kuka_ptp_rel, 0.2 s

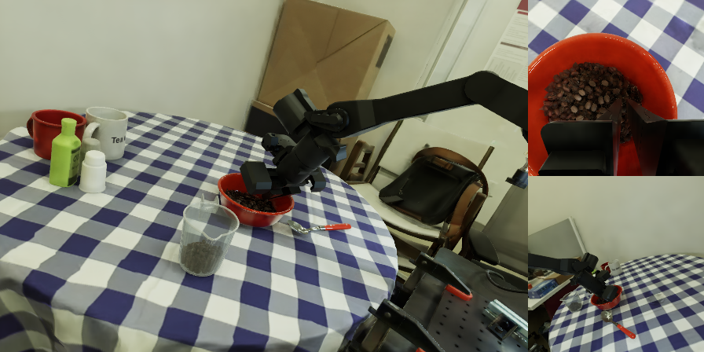R joints -12 141 107 -29 8 16, 553 -143 46, 41 -24 -88, -50 -87 0, 5. Camera 364 431 338, 32 -87 -38, -85 -44 29

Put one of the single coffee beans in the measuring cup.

PTP_REL {A1 0.10, A2 -1.63, A3 -0.87, A4 -0.78, A5 0.03, A6 0.06}
GRIP(2.8)
